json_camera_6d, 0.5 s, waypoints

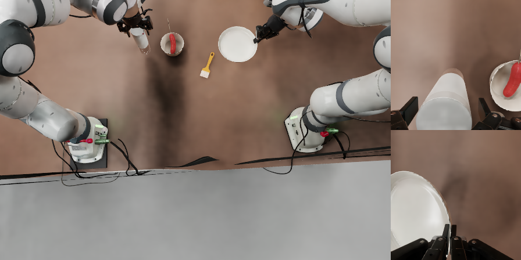R 288 -421 1079, -42 24 87, 89 -8 45, 5. L -263 -447 1073, 0 18 98, 99 -11 2, 85. Camera 1116, 0 -17 -98
{"right": {"position": [0.288, -0.421, 1.079], "rotation": [-0.180, -0.967, 0.178, 0.887, -0.081, 0.454], "gripper": 0.005}, "left": {"position": [-0.263, -0.447, 1.073], "rotation": [-0.113, -0.978, 0.176, 0.994, -0.112, 0.015], "gripper": 0.085}}

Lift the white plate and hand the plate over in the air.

{"right": {"position": [0.202, -0.427, 1.040], "rotation": [-0.125, -0.976, 0.177, 0.897, -0.035, 0.440], "gripper": 0.000}, "left": {"position": [-0.263, -0.451, 1.047], "rotation": [-0.113, -0.978, 0.175, 0.994, -0.112, 0.015], "gripper": 0.085}}
